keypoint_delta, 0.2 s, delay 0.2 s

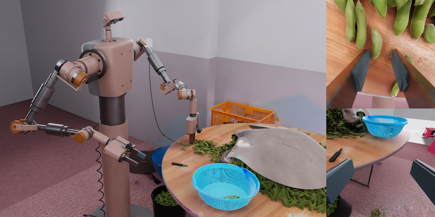R -113 762 1372, 87 36 -34, -35 -3 -93, 78. L 172 844 1751, 1 100 -1, -33 0 -95, 30. Camera 859, 0 34 94, 100 0 0

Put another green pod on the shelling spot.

R499502500 L500502500507499521493499481
